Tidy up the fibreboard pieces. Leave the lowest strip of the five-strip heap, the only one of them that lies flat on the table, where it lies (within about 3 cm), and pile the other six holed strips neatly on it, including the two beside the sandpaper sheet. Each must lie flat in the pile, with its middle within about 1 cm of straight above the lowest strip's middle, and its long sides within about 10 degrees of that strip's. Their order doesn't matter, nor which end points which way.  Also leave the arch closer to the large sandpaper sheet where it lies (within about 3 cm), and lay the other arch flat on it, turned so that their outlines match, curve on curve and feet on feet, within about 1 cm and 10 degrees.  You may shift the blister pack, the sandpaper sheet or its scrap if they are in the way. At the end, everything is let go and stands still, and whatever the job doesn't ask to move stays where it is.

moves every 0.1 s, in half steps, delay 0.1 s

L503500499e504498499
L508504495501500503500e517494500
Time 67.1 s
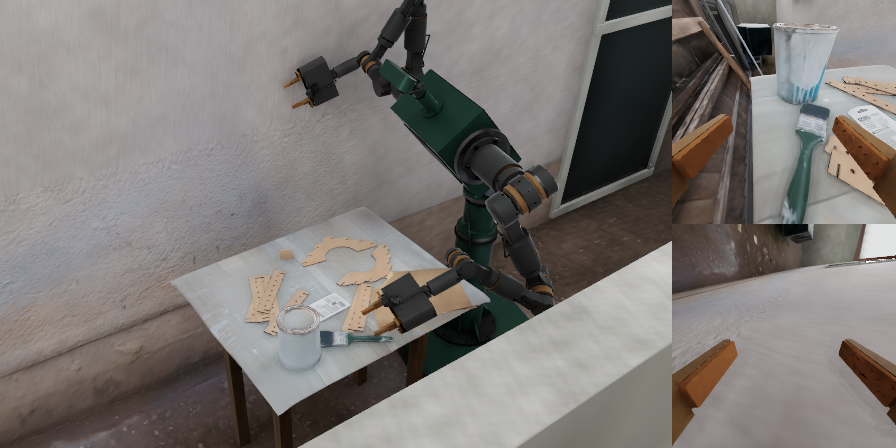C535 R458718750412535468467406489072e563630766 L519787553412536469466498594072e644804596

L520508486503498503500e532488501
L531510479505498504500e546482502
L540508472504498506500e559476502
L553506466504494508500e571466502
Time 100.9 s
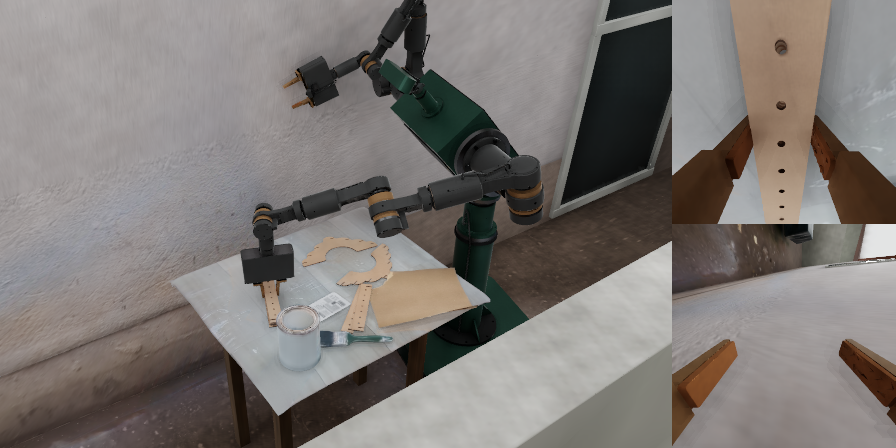C535 R458718750412535468467406489072e563630766 L451808605500600502598499521034e526717594

hold
hold
L500500500500500500533
L500500500500500500533
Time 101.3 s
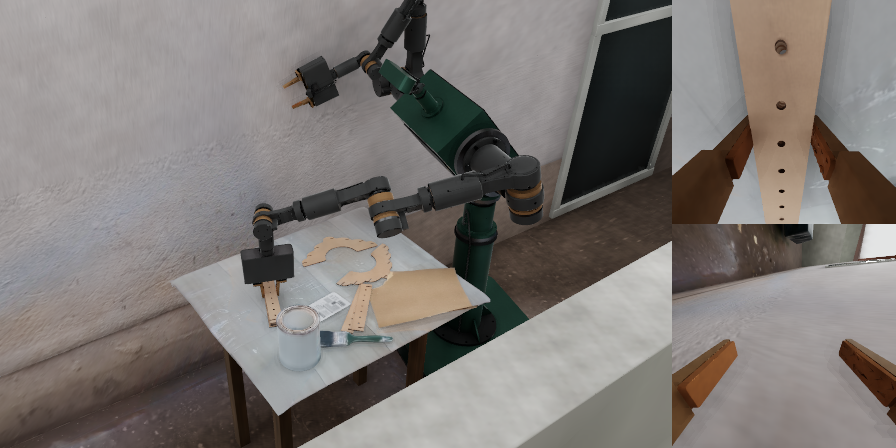C535 R458718750412535468467406489072e563630766 L451808605500600502598499521036e526717594

L500482500500500500528
L503464499500500500516
L542464483499508502505
L582468466499518502500
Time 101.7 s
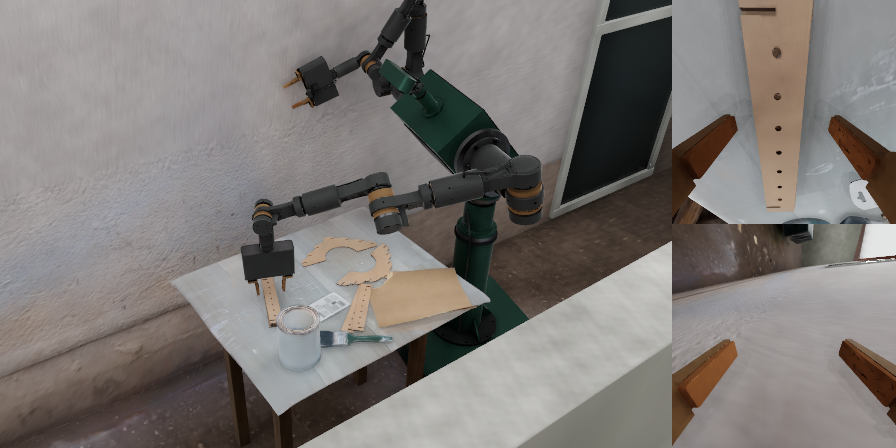C535 R458718750412535468467406489072e563630766 L453805605500600502598499519066e527710591

L608472449498522499500
L611488451498522499500
L613496451500520500500
L615496452500520500500
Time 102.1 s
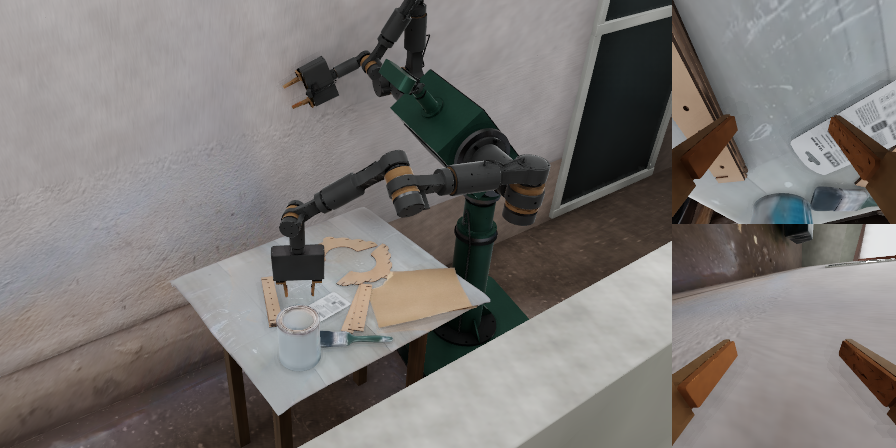C535 R458718750412535468467406489072e563630766 L476802596500600501600500503066e535686572

L614496454498522499500
L612496455498522499500
L600496459499520502500
L589498464499518502500
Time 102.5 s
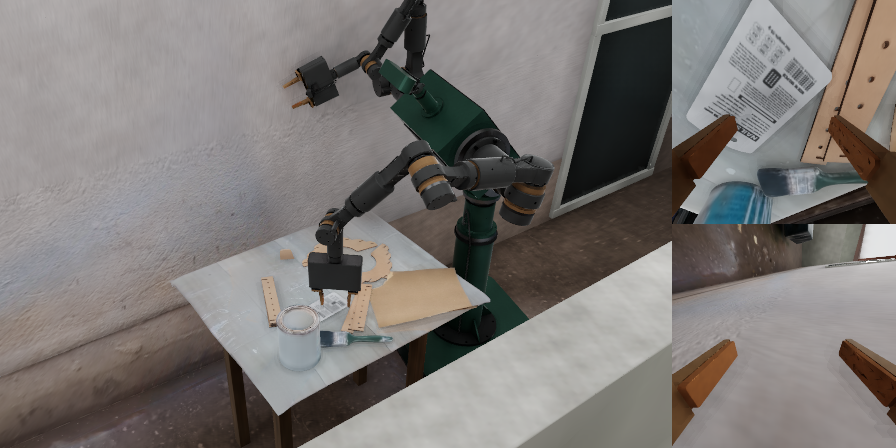C535 R458718750412535468467406489072e563630766 L500802587500600500599500485066e546674559

L562498476500512500500
L538498484
L518500492
L503500497
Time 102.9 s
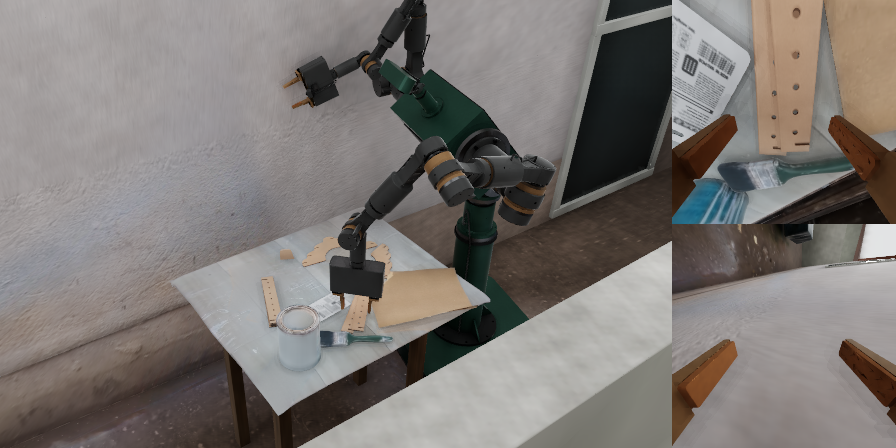C535 R458718750412535468467406489072e563630766 L512802582500600500598500478066e552669554

hold
hold
L498518499500502500500
L495536496
L497534497
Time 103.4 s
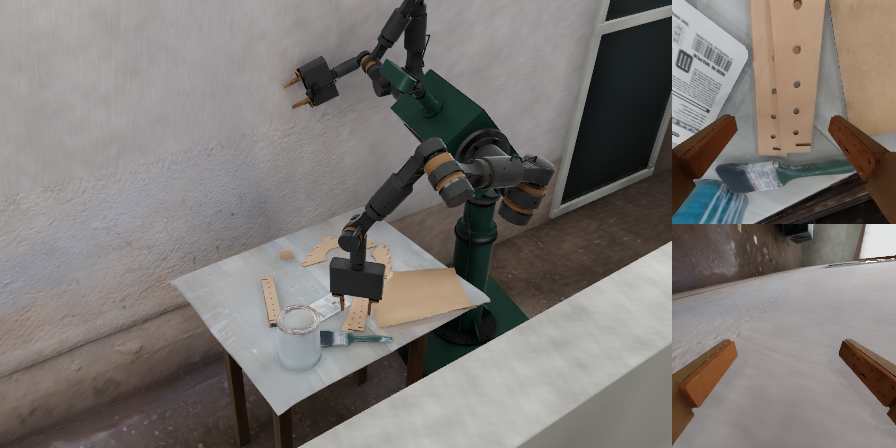C535 R458718750412535468467406489072e563630766 L512804581499600500597501478066e552670554

L500524500
L502516501
L501510498
L500504500
